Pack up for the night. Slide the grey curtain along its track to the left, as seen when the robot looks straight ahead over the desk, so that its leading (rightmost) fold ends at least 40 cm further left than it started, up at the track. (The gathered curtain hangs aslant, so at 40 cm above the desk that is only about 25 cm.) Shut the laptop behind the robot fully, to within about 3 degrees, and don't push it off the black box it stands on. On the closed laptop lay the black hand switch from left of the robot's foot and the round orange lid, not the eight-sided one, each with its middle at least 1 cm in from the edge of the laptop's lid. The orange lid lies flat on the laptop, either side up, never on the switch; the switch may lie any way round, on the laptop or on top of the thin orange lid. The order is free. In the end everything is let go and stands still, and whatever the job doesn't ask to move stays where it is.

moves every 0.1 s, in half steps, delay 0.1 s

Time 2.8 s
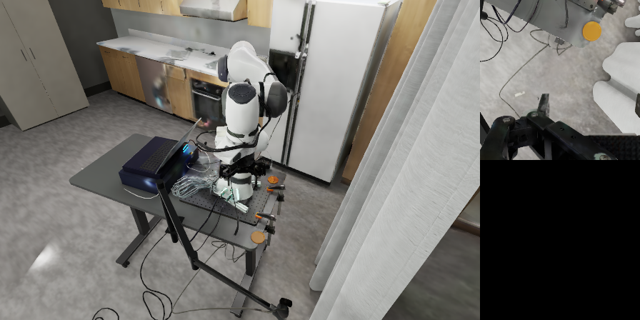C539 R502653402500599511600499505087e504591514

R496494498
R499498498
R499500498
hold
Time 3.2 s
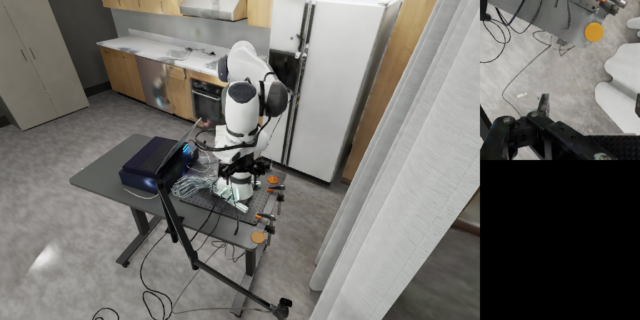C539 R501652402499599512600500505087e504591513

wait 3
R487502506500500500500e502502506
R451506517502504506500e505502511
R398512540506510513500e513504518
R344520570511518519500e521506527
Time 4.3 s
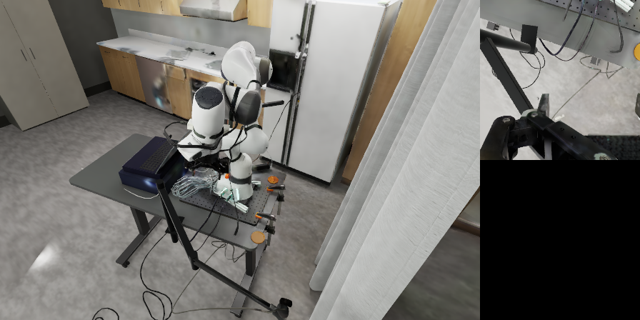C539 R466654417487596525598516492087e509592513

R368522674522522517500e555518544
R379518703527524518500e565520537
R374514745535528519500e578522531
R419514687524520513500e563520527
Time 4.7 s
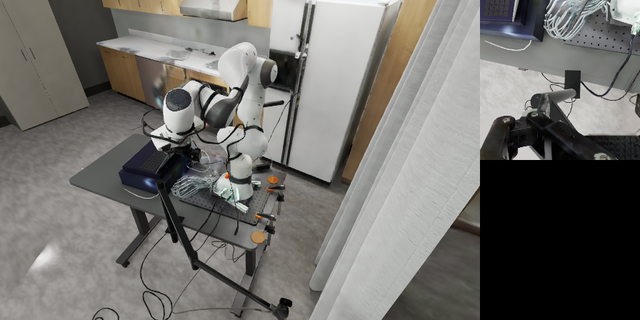C539 R440656444482589542594528482087e515593516

R443512687524520510500e567520522
R462508683526520509500e566520514
R471506689529520506500e567520509
R484508668524518503500e562520505
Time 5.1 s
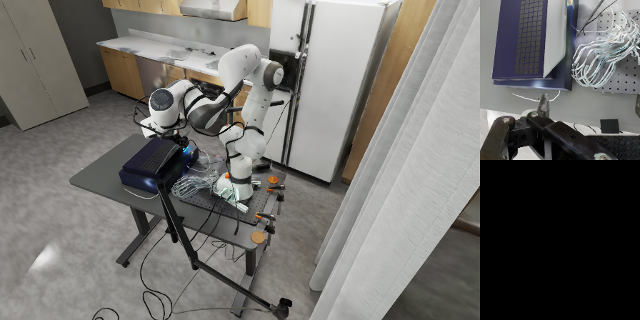C539 R428655474484580558590536474087e523594517

R498510619516512501500e549516507
R509510565508504501500e536514509
R514510527
R513510508
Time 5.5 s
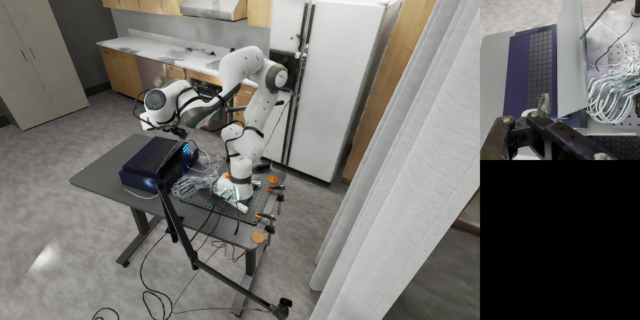C539 R425655492490575566587539470087e528596515

R512510504
R511512505
R509512506
R508510504
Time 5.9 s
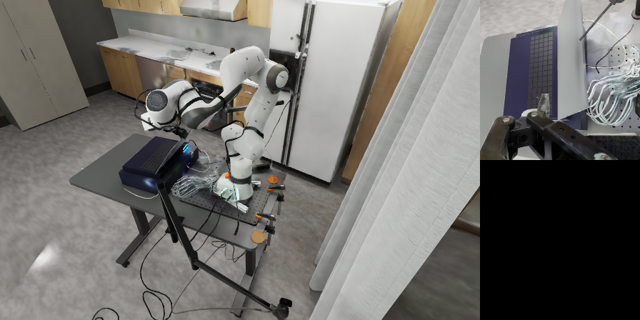C539 R426655492489574567587539471087e529596516

R504508502
R499506498
R495504496
R494502495
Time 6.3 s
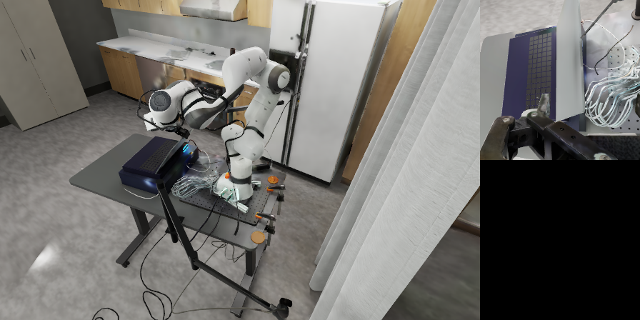C539 R427656493489574566587539471087e531597517

R494502495
R495500496
hold
hold
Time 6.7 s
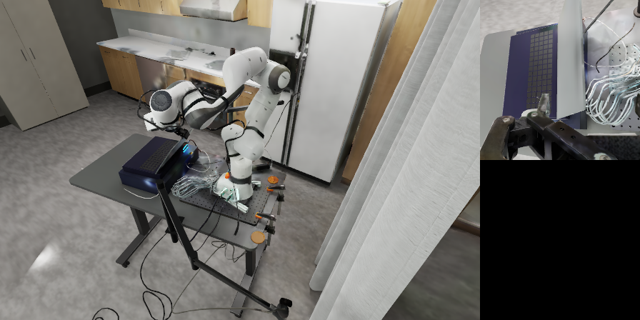C539 R427656493487574566587540472087e531597518

hold
R496524512499500506492
R496546525499498516492
R497570541499498523483
R504584554498498528489
R510584556496500530491
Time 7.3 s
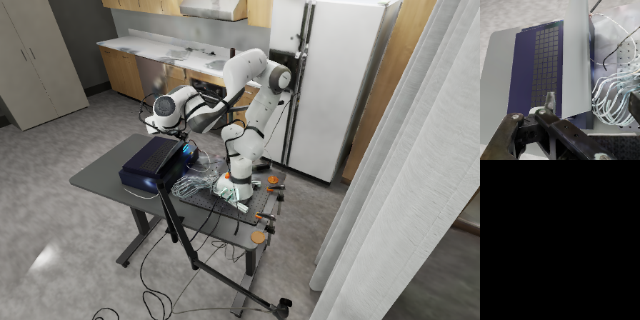C539 R425662495482573566586545474072e533598519

R508584560495500528490
R507582561494500526490
R505560548492500520493
R501554546493502515489
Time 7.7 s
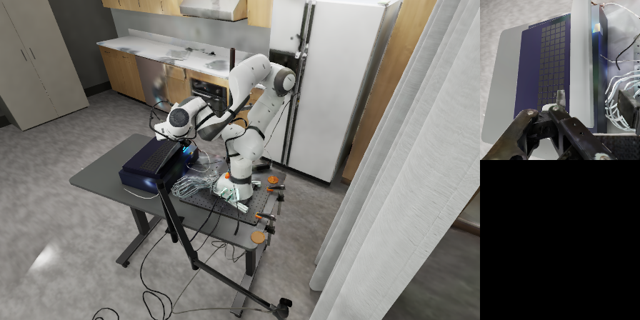C539 R424674502473570566581554476058e539603524

R493550546494502512488
R487548548496504508481
R486550549496504505488
R488544542496506505495
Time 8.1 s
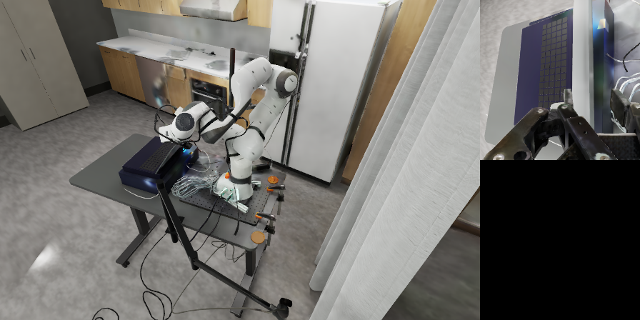C539 R423682509469570565579557477039e543606526

R489538537496506505500e497500502
R494526526495506503500e495500503
R497516517497506502500
R499508508497506502461
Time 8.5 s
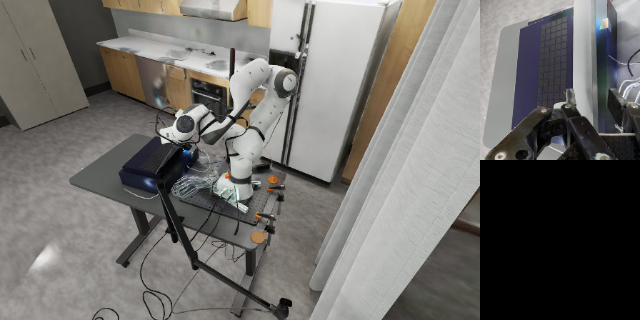C539 R421686513468570564579557477039e543606526

R499504506498506504461
R499504506498506504464
R499504506498506504474
R499504506498504501484
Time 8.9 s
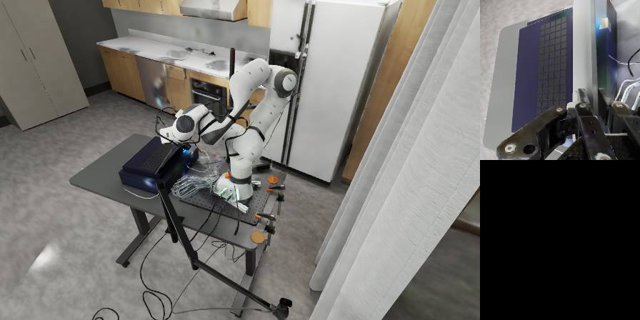C539 R421686513468570564578558476011e543606526

R499504506498504501493
R499504506498504501493
R499504506498502501493
R499504506
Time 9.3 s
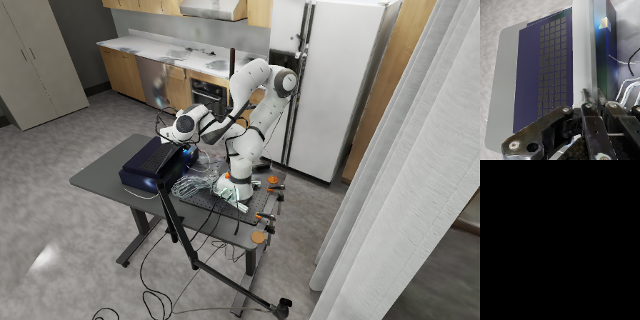C539 R421686513468570564577558475006e543606526

R499504506
R499504506
R499504506
R490498507497502492493
R482492510494502485493
R473488514492502479493
R466482514492500471493
R462476515493500469493
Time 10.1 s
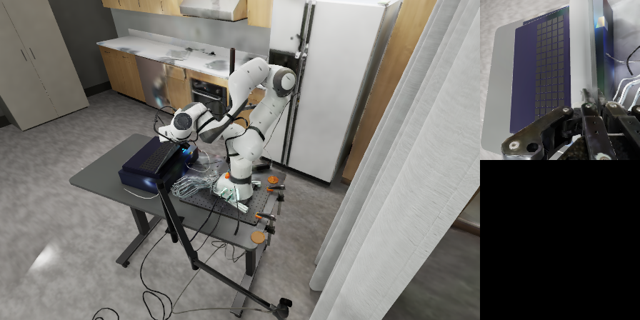C539 R420686514472573562580554472006e541604526

R457472515494500467493
R454472515493500466493
R451472517494500463493
R448472517492500461493
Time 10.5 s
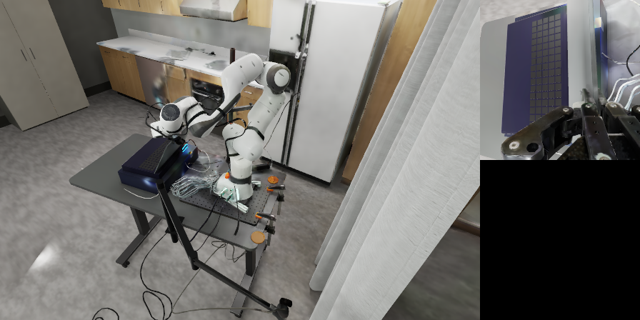C539 R415683516479578559584545471006e535601524

R445474519491500460493
R442476519491498460493
R441478520492498457493
R441482520492498457493
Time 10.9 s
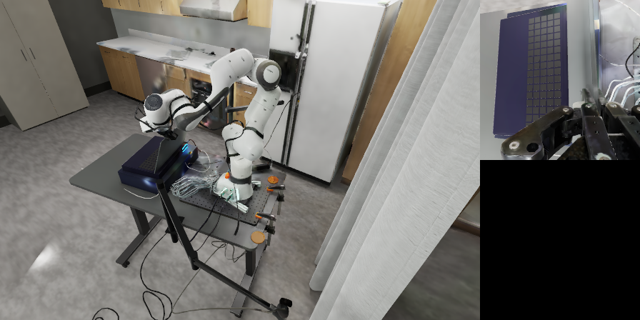C539 R409680518490583555590531469006e525596520

R439484521492498457493
R436488520491498455493
R436490520491498455493
R435494522491498455493
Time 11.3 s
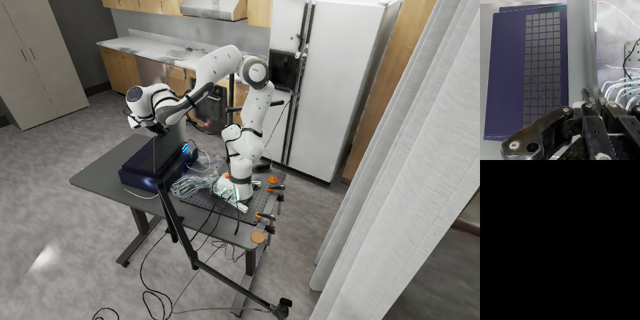C539 R401678521503586551593516468006e512592514

R435496522489498454493
R432500521489498454493
R432504521490496451493
R430508522490496451493
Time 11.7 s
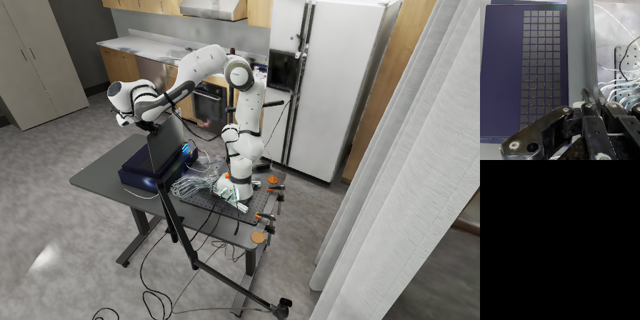C539 R392677524517587546595498468006e496591504

R430512522490496451493
R433516520490496451493
R439518518489496454493
R447520515490496458493
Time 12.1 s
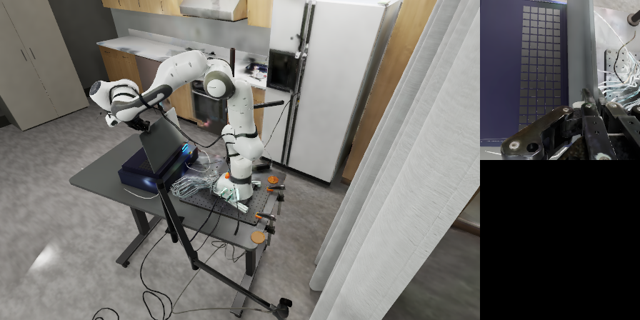C539 R383677527532585541593480468006e478594494

R464516511494496467493
R471516508493496473493
R479516505493496476493
R481516504491496477493
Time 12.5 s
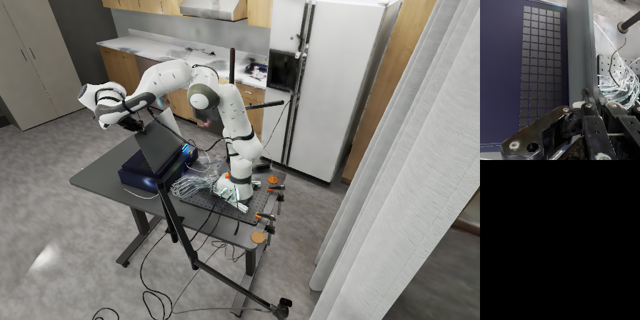C539 R377678529542581540590469469006e465601487

R481518504491496477493
R481518504491496477493
R481518504489496478493
R482518503491498480493
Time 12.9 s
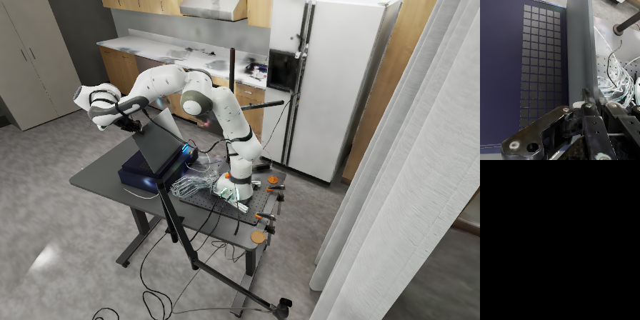C539 R375679530546580539588464470006e458605486

R488516501492498481493
R494514499492498486493
R499512498494498487493
R502510496493498490493
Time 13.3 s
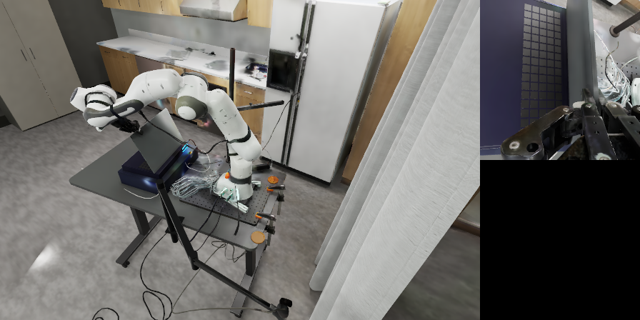C539 R373680530550578538587460470006e454608485

R502510496493498490493
R502510496493498490493
R502510496493498490493
R502510496493498490493
R504510495493498490493
R504510495493498490493
R504510495493498490493
R504510495493498490493
R504510495493496490493
R478524501490498482514
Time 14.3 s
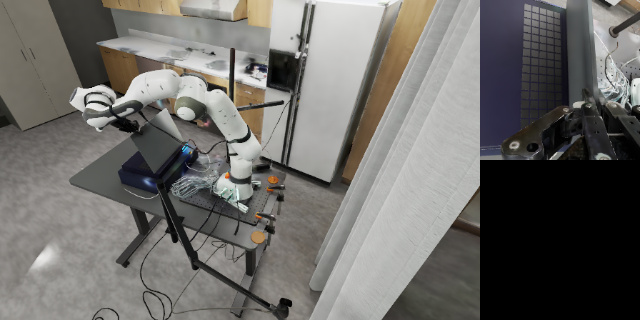C539 R372680530550578538586459470006e452609485

R453540506487498475506
R453540506486498476506
R434554500486498483516
R419564496486496490520
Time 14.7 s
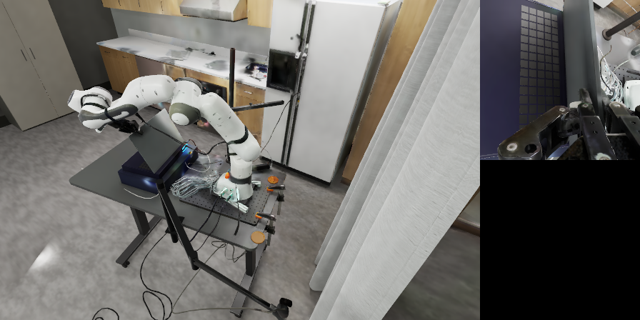C539 R370683534556574536582452469014e446616486

R426556489487496495516
R423568488487496499524
R420578490488496504516
R428574487486496505515
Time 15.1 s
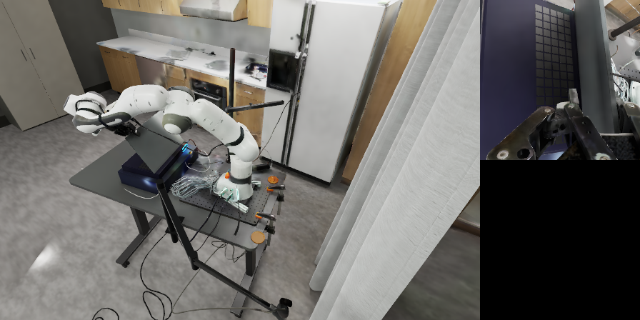C539 R362689537558573536581451469043e436627489

R425584487488496511517
R422594486488496518511
R424592485489496520508
R422600484491498529506
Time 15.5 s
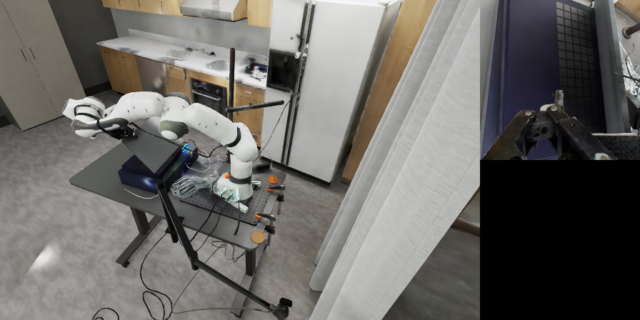C539 R355696540555575536583454469061e431634492

R424606482491500533507
R436596479492500530506
R446596475491500533500
R450600474494500536500
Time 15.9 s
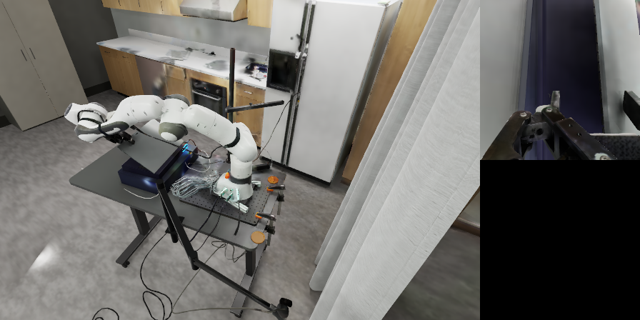C539 R345708544543581539589467469067e430636492

R458600471492500537500e519466472
R470592467493500535500
R482578464492500530500
R490566461491500526500
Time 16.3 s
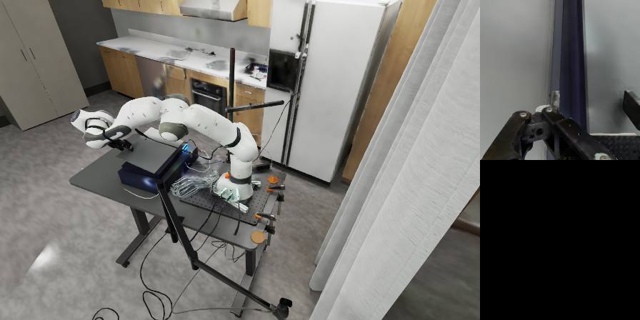C539 R340720546531586540593481469067e431635490

R496554459489500520500
R502548457488502514500
R503536456489502508500
R505526455489502505500
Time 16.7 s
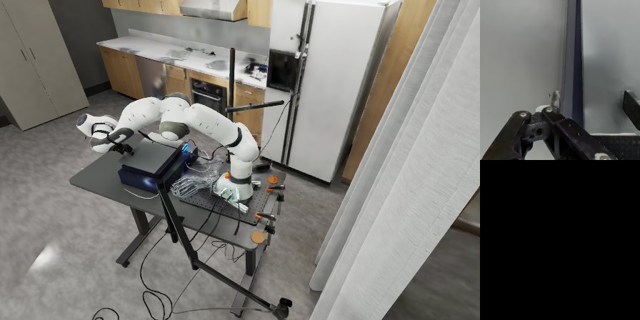C539 R338726546524588541594489469067e432633488

R505520455489500505500
R505518455488500504500
R522490451488500504500
R540462445490500502500
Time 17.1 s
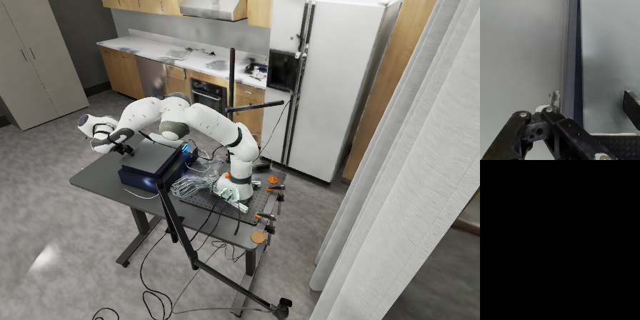C539 R338727546523588541594490469067e433631488

R564422438491500501500
R582386435492500503500
R598364431495500503500
R583396441
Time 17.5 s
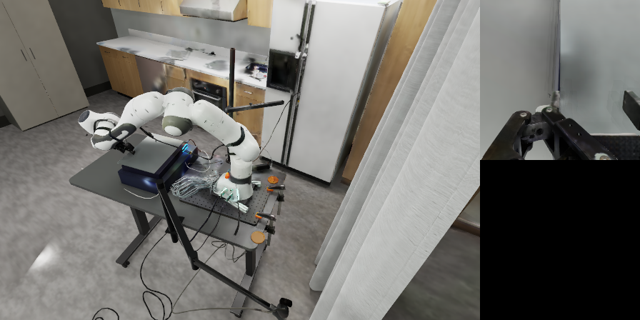C539 R343718542521589540594492468067e439624485

R593400437497498502500
R604404432501498504506e627392513
R612396423505498507506e647388524
R591418431502498506508
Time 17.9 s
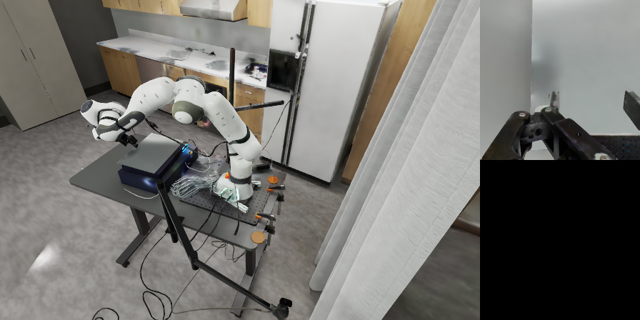C539 R353703536518589542595496468071e453610484

R600416423501498509500
R606414421506500513500
R617406413512500516500
R595428426506498513500
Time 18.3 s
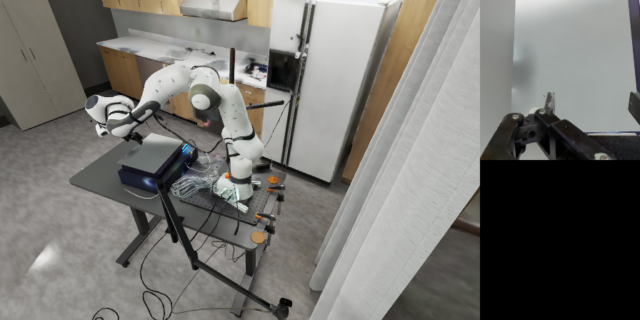C539 R364692527513587547595503467077e469599487

R600426423505498514500
R604420425509498516508
R613408418513498518508
R609406416514498520508
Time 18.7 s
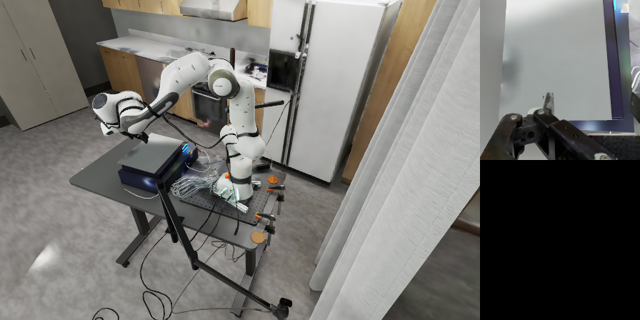C539 R376682516507585552594512468082e485592495

R602408423511498519500
R575434454508498514500
R549456480504500509500
R529476499
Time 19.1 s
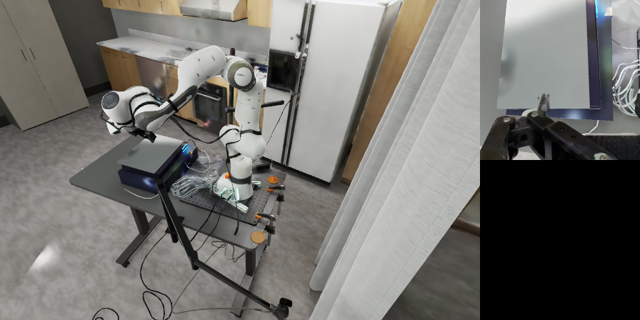C539 R387672505499583556593521470087e498590504

R519482506
R513484505
R511482505
R508482501
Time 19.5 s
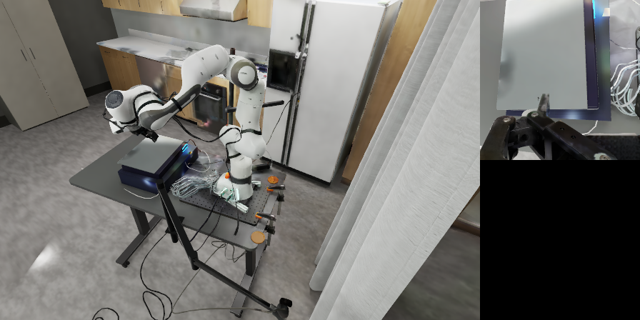C539 R389671505499582557592522469087e500590507

R507486500
R503490498
R502496499
hold
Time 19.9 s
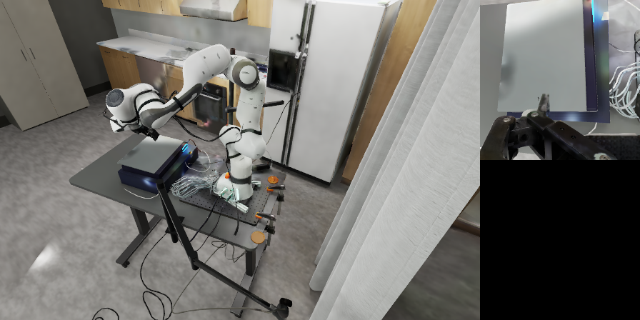C539 R391669505499582557592523469087e501590508

hold
hold
R519504479496502498500
R541506457492506499500
R541506454490506497500
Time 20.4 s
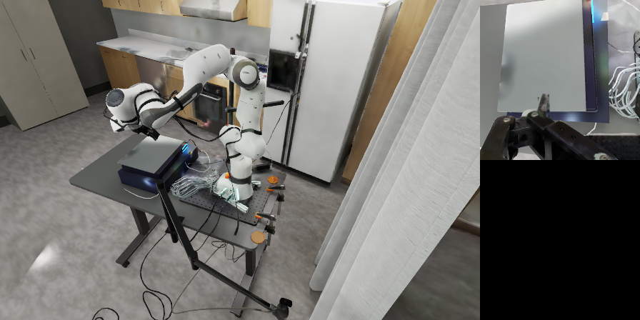C539 R391669504499582557592523469087e501590508

R555508442486508498500
R563510436483510497500
R573512429480512497500
R560510443483510497500
